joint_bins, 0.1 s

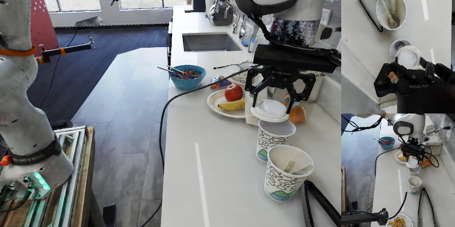R joints -1 21 -13 -96 6 117 -68, 638 -148 149, 0 0 -100, -78 63 1, 77. Camera 292 -540 446, 17 82 -55, 97 -23 -4

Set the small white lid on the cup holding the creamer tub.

126 129 128 130 128 128 127 109
